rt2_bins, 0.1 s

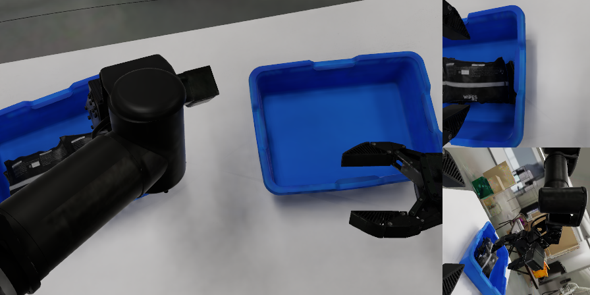R 350 -124 229, 21 97 -9, 88 -22 -41, 96. L 529 181 122, 21 24 -95, -96 -14 -25, 85. Camera 210 65 921, 31 -6 -95, -19 -98 0

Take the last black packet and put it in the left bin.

0 128 128 128 128 128 128 21 128 128 131 128 128 128 45
